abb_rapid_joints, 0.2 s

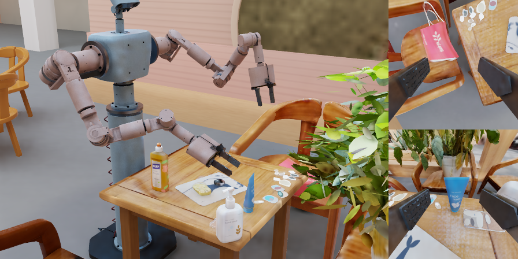R joints -53 84 45 -80 -13 52 47, 696 -140 172, 90 11 -43, 12 -99 0, 82. L joints -141 -72 113 -93 -37 116 -9, 574 430 287, 28 -10 -96, -34 -94 0, 82. Camera 1412 -1486 888, -52 78 -34, 83 56 0
T_ROB_R: MoveAbsJ [-52.6,83.7,44.7,-79.5,-12.9,51.7,47.4], vmax, fine, tool0;
T_ROB_R: g_MoveTo 81.8;
T_ROB_L: MoveAbsJ [-141.4,-72.3,112.8,-93.1,-36.9,115.8,-9.5], vmax, fine, tool0;
T_ROB_L: g_MoveTo 81.8;

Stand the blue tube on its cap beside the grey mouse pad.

T_ROB_R: MoveAbsJ [-51.3,84.4,45.2,-74.7,-12.3,47.7,47.2], vmax, fine, tool0;
T_ROB_R: g_MoveTo 81.7;
T_ROB_L: g_MoveTo 82.0;
